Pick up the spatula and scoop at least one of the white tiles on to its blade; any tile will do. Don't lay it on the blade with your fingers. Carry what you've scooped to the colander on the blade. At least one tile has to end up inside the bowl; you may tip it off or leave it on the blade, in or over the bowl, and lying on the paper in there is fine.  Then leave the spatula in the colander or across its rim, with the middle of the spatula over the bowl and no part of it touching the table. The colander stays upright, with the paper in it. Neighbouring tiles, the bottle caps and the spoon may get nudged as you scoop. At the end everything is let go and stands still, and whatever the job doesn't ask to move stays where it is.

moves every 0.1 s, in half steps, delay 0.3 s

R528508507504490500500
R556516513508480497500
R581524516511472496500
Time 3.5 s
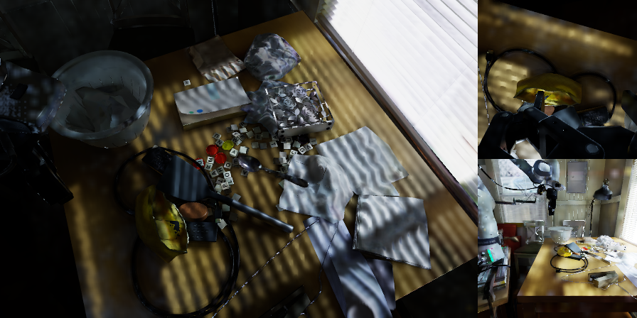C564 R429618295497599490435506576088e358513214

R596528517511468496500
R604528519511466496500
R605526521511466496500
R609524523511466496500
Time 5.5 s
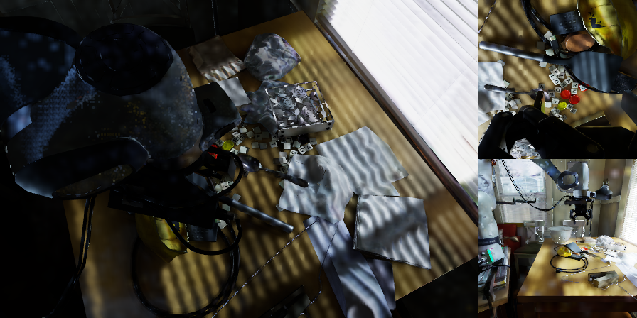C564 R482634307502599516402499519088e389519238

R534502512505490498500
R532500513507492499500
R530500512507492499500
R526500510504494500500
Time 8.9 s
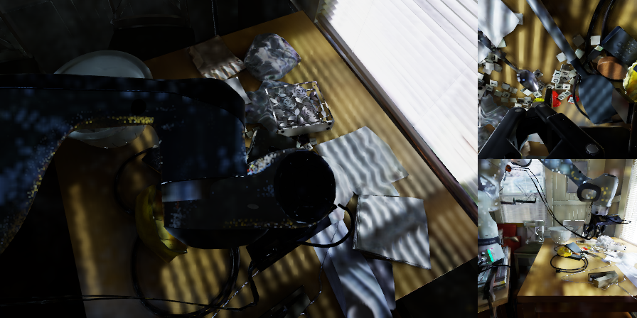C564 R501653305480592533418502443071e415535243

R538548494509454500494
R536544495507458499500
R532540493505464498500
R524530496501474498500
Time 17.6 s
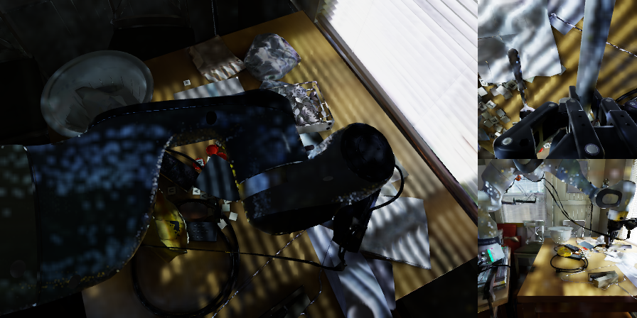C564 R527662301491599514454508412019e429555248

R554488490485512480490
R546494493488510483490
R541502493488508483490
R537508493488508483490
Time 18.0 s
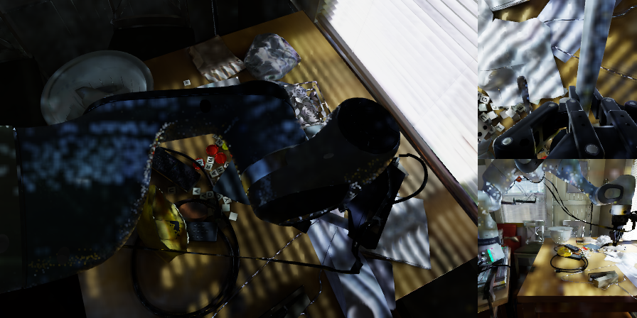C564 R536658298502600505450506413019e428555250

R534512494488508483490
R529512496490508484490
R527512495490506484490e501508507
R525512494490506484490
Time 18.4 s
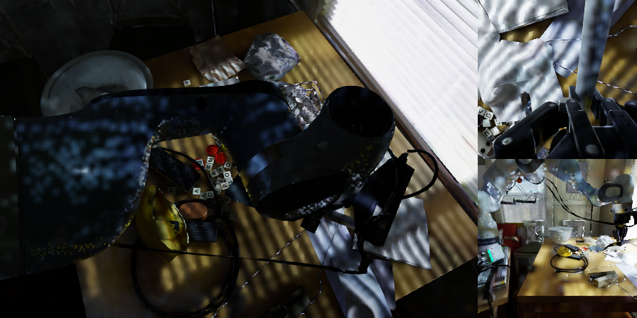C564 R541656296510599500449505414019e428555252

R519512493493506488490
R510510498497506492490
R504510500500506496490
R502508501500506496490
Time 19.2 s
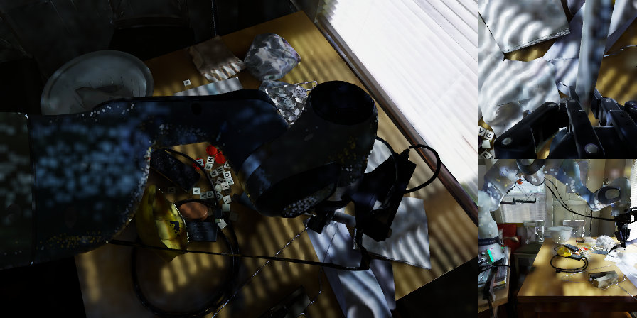C564 R546657295520598493449504414019e428556254

hold
hold
hold
hold
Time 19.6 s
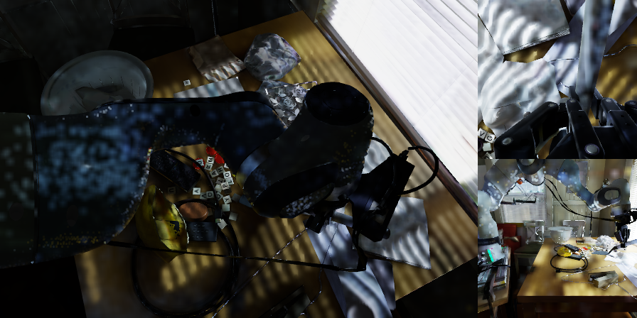C564 R545658295520598493447505415019e428556254

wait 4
R503516499
R504534497
R506540496495500493490
R509544495490500484490
R510532498486500478490
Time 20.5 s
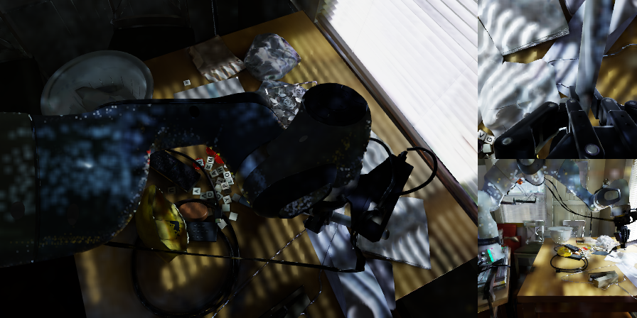C564 R545659295521598493447505416019e427556254

R505520503483500474490
R501510503483502474490
R500506500484502473490
R493506501489502481490
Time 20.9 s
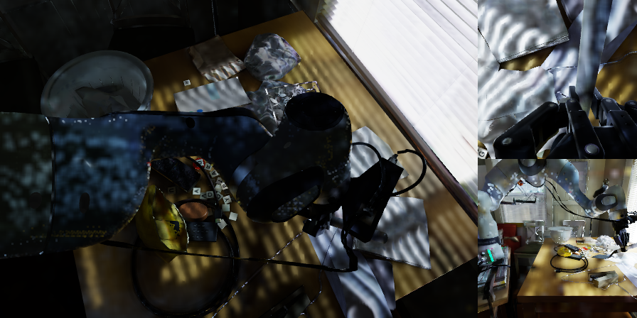C564 R547663294529595488447505415019e427557257

R487508500494502490490
R483508503
R483506503
R480504504
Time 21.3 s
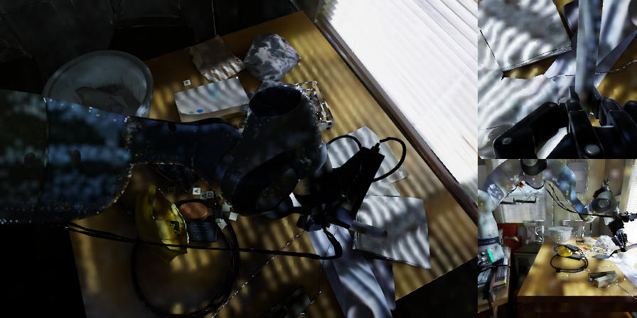C564 R547664295540589480448505415019e423557262

R480504506
R480502504
R483500503
R486500502
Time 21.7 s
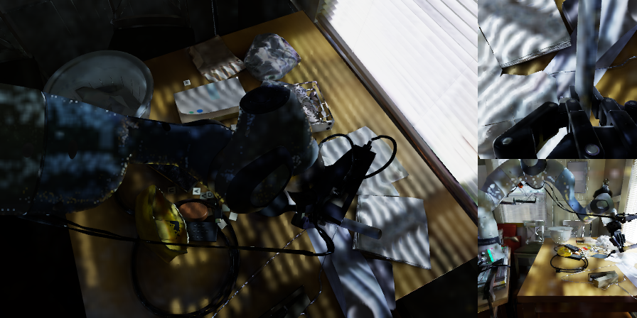C564 R546665296541589480447505415019e422557264

R487498500
R487498500
R487498500
R487498500
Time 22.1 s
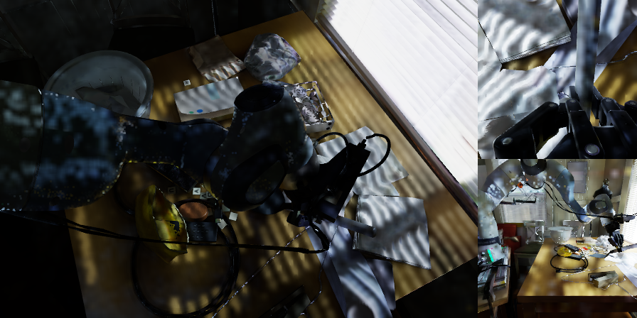C564 R544666297541589480447505415019e421556264

R487498500
R488498501
R488498501
R488498501
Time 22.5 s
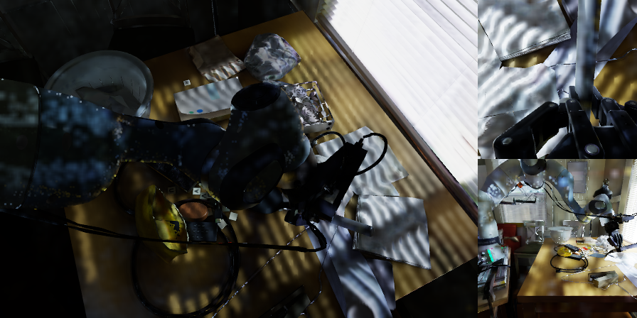C564 R543666298541589480447505415019e420556265

R488498503
R486498502
R486498502
R487498500
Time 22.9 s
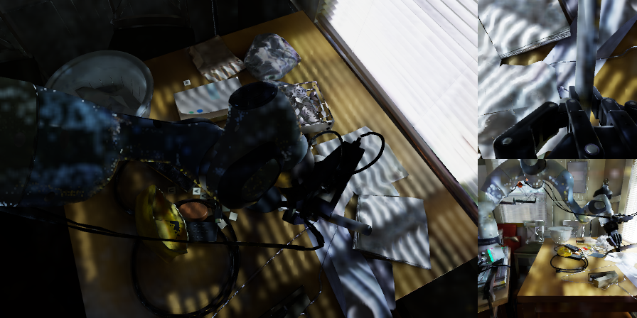C564 R542666298541589480447505415019e420555265

R488498501
R488498501
R488498501
R488498501
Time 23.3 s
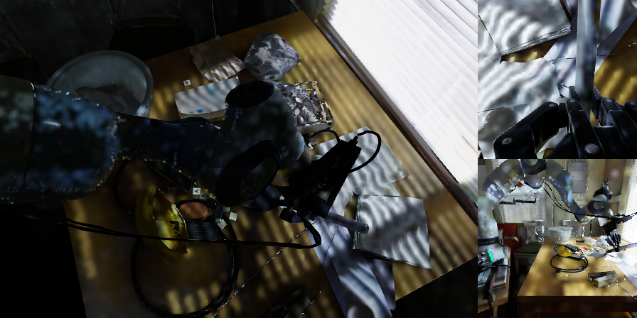C564 R541666299541589479447505415019e419555265

R487498500
R486500502
R486500502
R486500502
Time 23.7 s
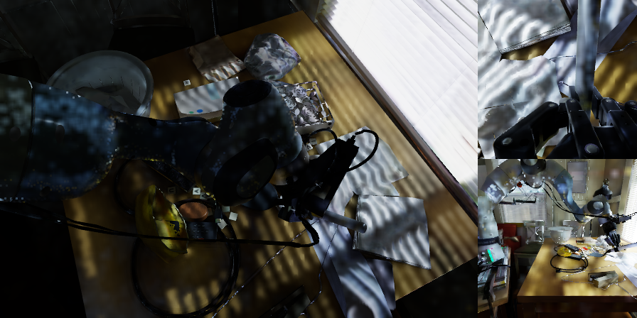C564 R540666299541589479447505415019e419555266

R488498503
R488498501
R488498501
R488498501
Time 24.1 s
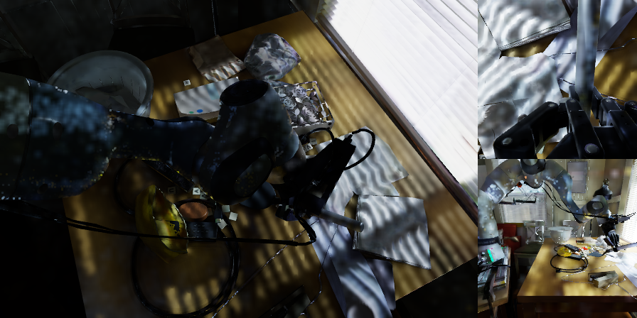C564 R539667300541589479447505415019e418554266

R488498501
R486498502
R486498502
R486498502
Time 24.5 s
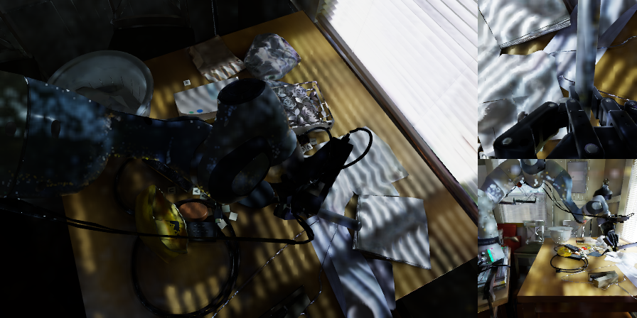C564 R538667301541589479447505415019e418554266

R488498503
R492494498
R495488496503500504490
R505486489506500510490
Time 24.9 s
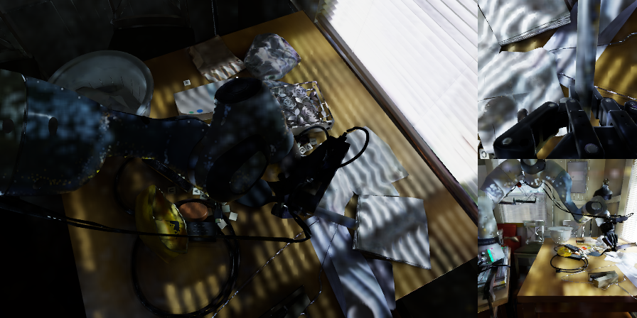C564 R537667301541589479447505415019e417554266

R515486483512500517490
R520488481517500526490
R521488484517500530490
R520488490517498530490
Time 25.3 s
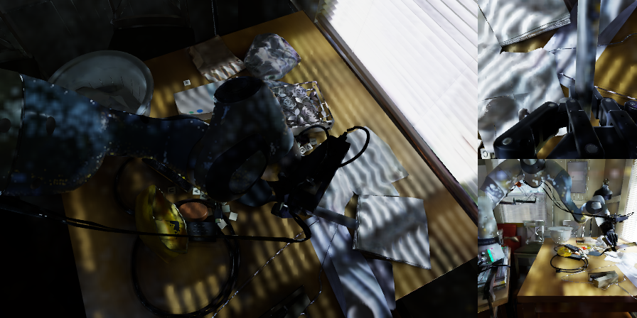C564 R537666301541589480447506416019e418553266

R518482500518498531490
R514476507520498532490
R509482513517496526490
R508490515512496517490
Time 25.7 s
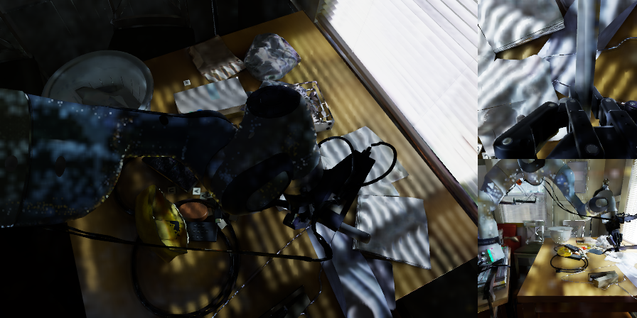C564 R540665296531594486445505417019e422553259

R503502517507496512490
R498510519506496510490
R498512519506496510490
R499510517505496509490
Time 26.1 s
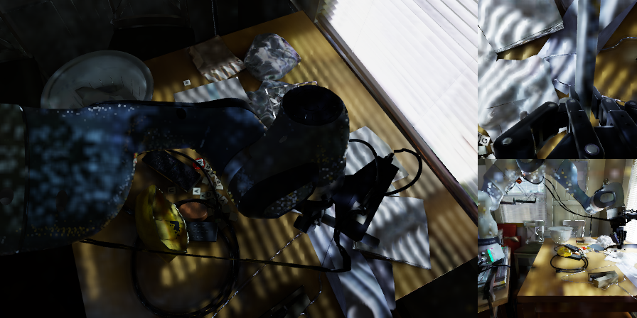C564 R542661295523597491444505417019e425553255

R504506511504498506490
R505502507
R505500503
hold
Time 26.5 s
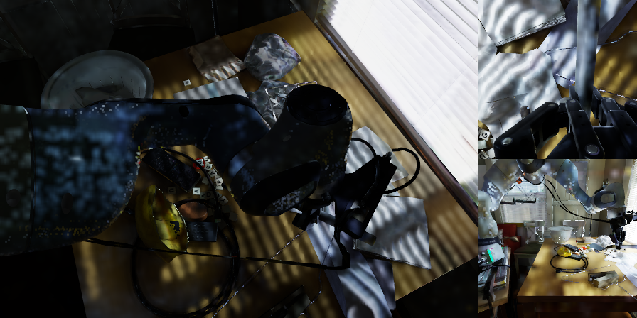C564 R541662297520598492445505417019e426555255

hold
hold
hold
hold
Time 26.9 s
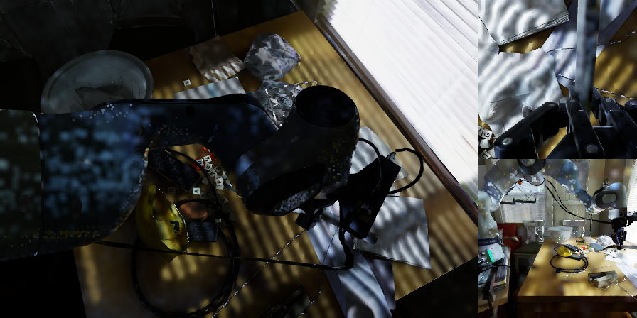C564 R542662297519598494445505416019e427556255

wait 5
R474476523500496500490
R450454545500494500490
R425434564500492500490
R408418571497490501490
R399412567497492501490
R400412561496492500490
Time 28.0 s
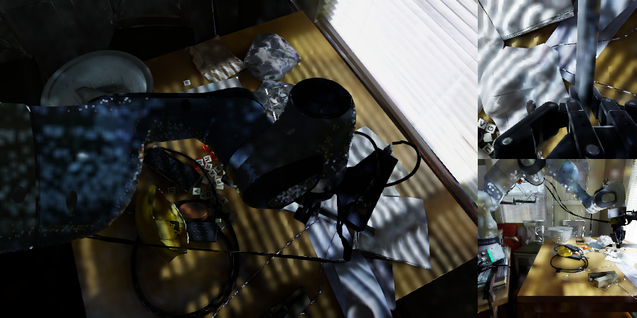C564 R540660302519598495447506415019e425555256

R402416553496494500490
R405420550496494500490
R406424548495494497490
R408424549495494497490
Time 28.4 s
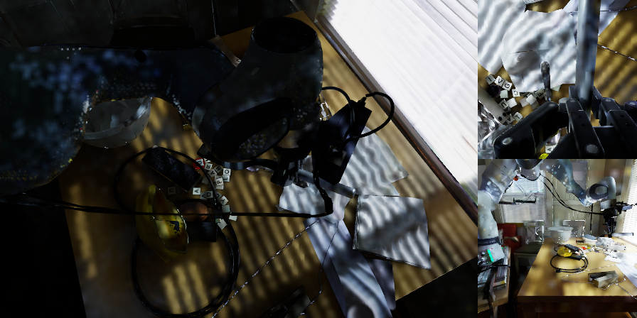C564 R528648316518598496453506412019e418547258

R411434546495494497490
R418442543495494497490
R433456530495496497490
R433466528495496496490
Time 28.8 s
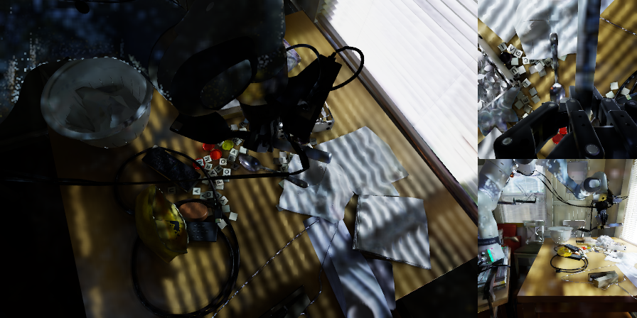C564 R515637327518598497457505410019e410540259

R433472530495498496490
R431476529495498496490
R425480533495496496490
R422482534496496494490
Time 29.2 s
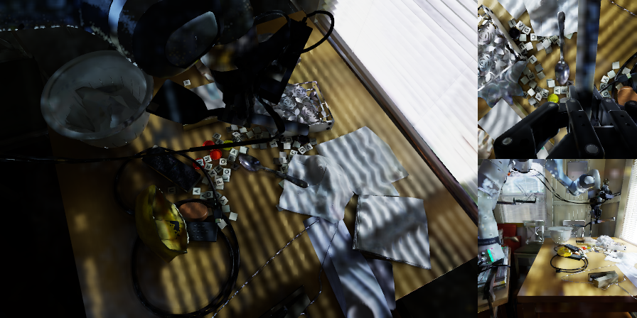C564 R505630334518598497461504408019e405536259

R420486533496496494490
R419488535496496494490
R419488535496496494490
R422488534496496494490
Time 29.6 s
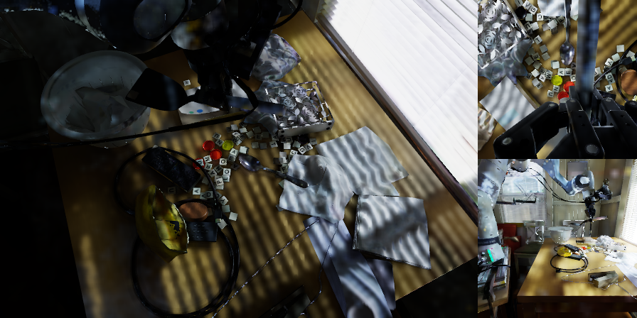C564 R493628343518598497464504407019e401533260

R422488534497496492490
R422490534497496492490
R427490532497498492490
R448490517496500494490
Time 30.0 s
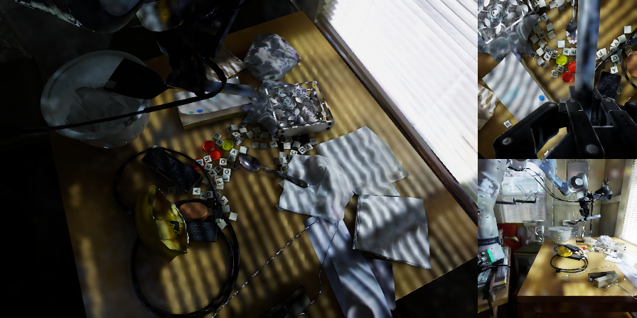C564 R481627352519598498468504405019e396532261

R459490511496500494490
R468492507496500494490
R471492506497500492490
R472492507499500493490
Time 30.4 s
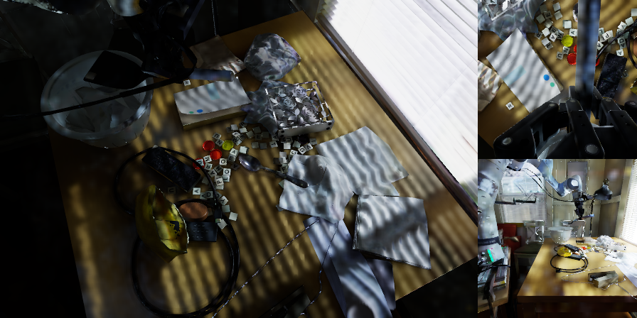C564 R470626359519598498471504404019e393531262

R475492506499500493490
R479492501498500495490
R483492499498502495490
R486492498498502495490
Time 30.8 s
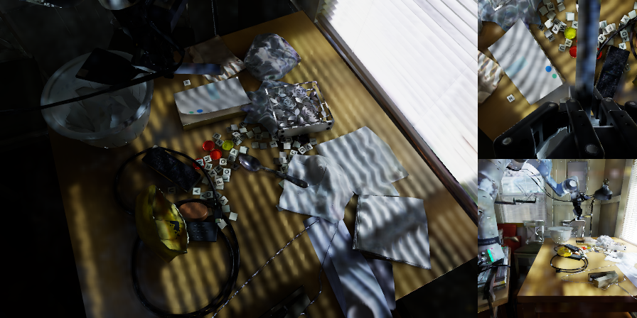C564 R465626362520598498473504404019e392531263

R486490498499502493490
R486490498497502492490
R489490495497502492490
R493492492498502495490
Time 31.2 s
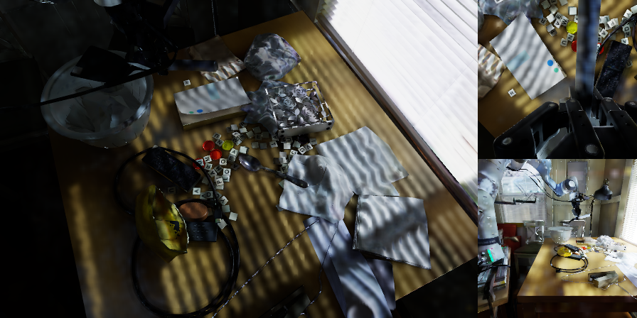C564 R462626364520598498474504404019e391531263

R498492490498502495490
R502492487498502495490
R502492487498504495490
R502492487498502495490
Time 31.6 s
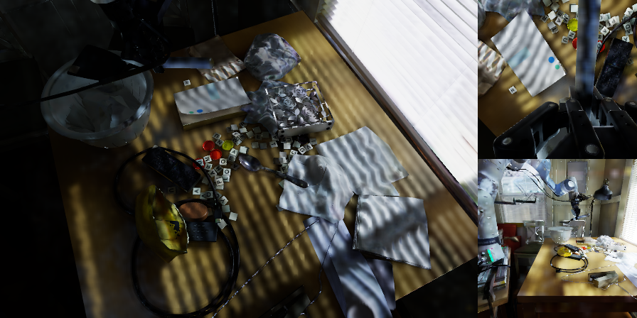C564 R460626365521598498474504403019e390530264

R501494489
R499496493
R498498495
hold
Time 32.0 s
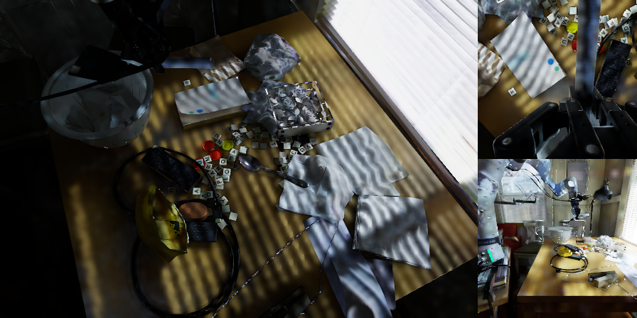C564 R461625364522598497474503404019e390530263

hold
hold
R500502504
R500502504
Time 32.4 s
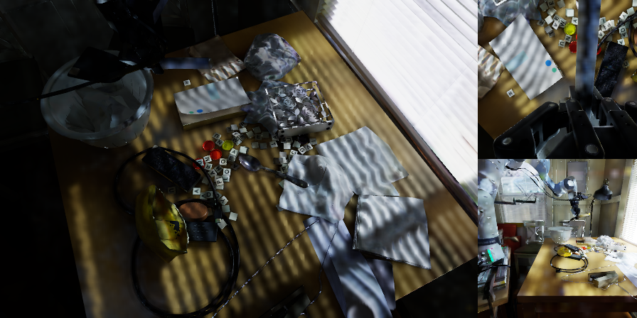C564 R460625363523597497473503404019e389529263

R503502504
R503502504
R503502504
R503502504
R490492506497500488490
R480482510494500475490
R465472512492500465490
R456466512489500462490
R457462506490502460490
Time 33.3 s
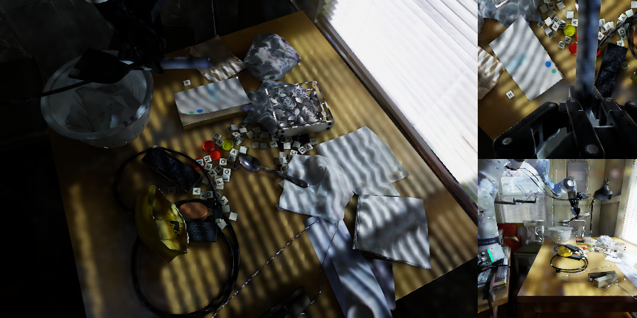C564 R460624363526597496473503404019e388529263

R461460497489502459490
R466460493489502459490
R469460492486504460490
R473466492488504465490
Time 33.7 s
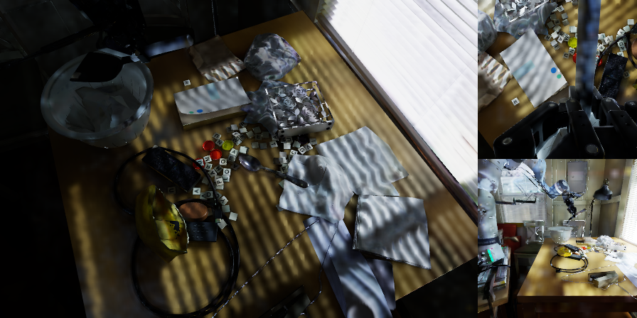C564 R454620367545589492475504403019e383528264

R479472492491504473490
R491480491494504484490
R501486489495504491490
R510504494500500509490
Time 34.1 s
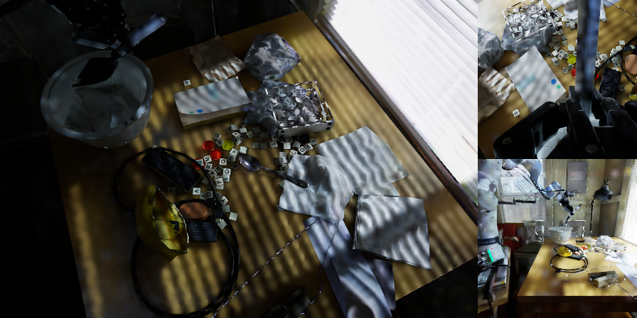C564 R448615368561578488476504403019e378527265

R513516502505496527490
R507530508509492542490
R504536515511490547490
R488540521513488551490
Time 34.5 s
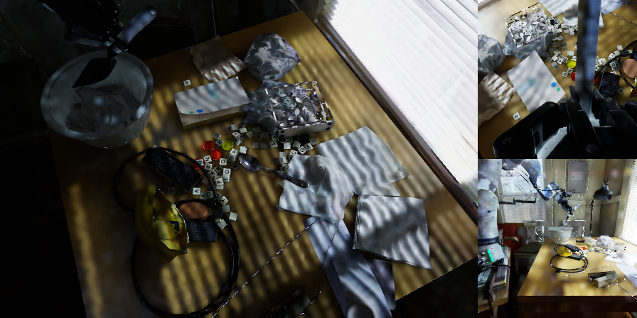C564 R446614368564576487476504403019e377527265

R467548527517486552490
R451554532520484552490
R442562532521484550490
R448566526519486544490
